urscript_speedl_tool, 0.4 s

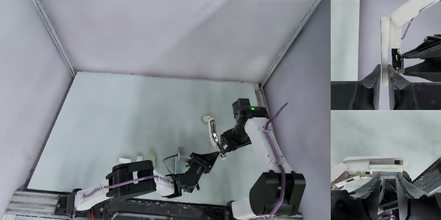R 269 783 320, 7 100 0, 36 -2 -93, 24. L 234 825 308, 54 -1 84, -1 -100 -1, 9. Camera 938, 2 84 54, 100 -2 0

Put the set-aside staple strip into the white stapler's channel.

speedl(in_tool([-0.008, 0.000, -0.002, 0.00, 0.00, 0.00]), a=5) # right
rq_move(255) # right
speedl(in_tool([0.000, 0.000, 0.000, 0.00, 0.00, 0.00]), a=5) # left
rq_move(255) # left
